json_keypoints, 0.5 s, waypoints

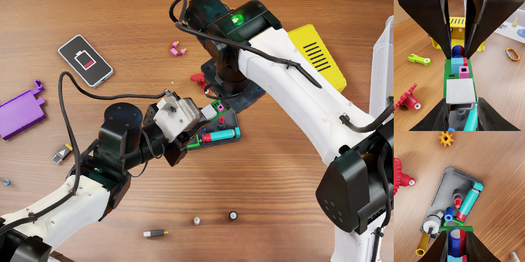R 333 -42 152, 5 -4 -100, -82 -58 -1, 15. L 296 13 140, 51 -79 -34, -84 -54 0, 21. Camera 19 35 906, 31 -2 -95, -1 -100 1
{"right": {"points": [326.9, -37.1, 271.9, 347.0, -32.5, 152.4, 318.6, -52.5, 151.9]}, "left": {"points": [235.7, 107.5, 181.0, 278.9, 1.4, 139.9, 313.7, 23.7, 139.7]}}

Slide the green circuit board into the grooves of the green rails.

{"right": {"points": [325.9, -34.9, 281.7, 346.6, -29.6, 162.2, 316.7, -50.8, 161.7]}, "left": {"points": [236.8, 106.7, 184.1, 289.0, 6.5, 142.4, 305.8, 17.3, 142.3]}}
